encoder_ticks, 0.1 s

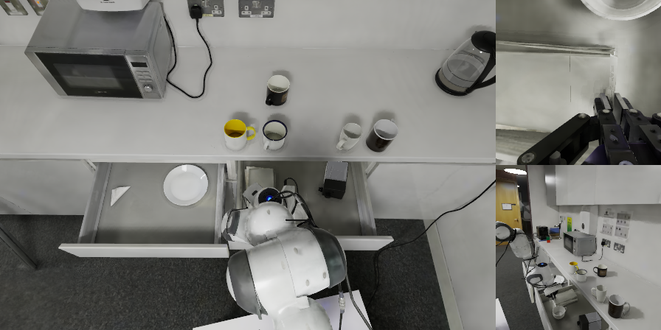R joints 9 26 -7 -142 26 179 -100, 514 -34 -127, 22 -4 -98, -95 21 -22, 9. Camera 134 113 1073, 44 -10 -89, -21 -98 0
2151,2341,1966,437,2343,4089,909,9

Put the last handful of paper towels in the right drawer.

2107,2362,2007,430,2347,4136,896,5
